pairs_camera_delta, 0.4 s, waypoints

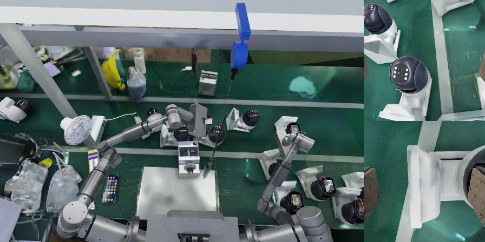R 566 165 1293, 22 32 92, 20 91 -36, 64. L 164 31 1174, 71 28 65, -9 95 -30, 78. Camera 1376, 1 -55 -83

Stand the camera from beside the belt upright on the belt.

R: position x=-15 y=+26 z=+46 rotation rx=-0.3 ry=-1.1 rz=-2.3 grip=-1 | L: position x=-1 y=-1 z=+3 rotation rx=-0.1 ry=-0.2 rz=-0.2
